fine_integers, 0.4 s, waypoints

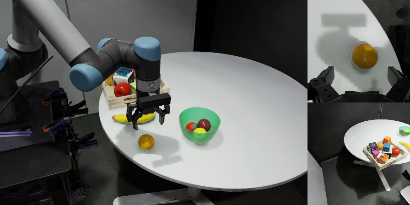R 469 -277 107, 0 0 -100, -100 2 0, 83. Camera 255 -940 699, 27 77 -58, 94 -33 0
46944,-27721,10694,22025,-22371,-6,8324

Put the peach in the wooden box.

46021,-27623,10233,22025,-22363,-34,8341
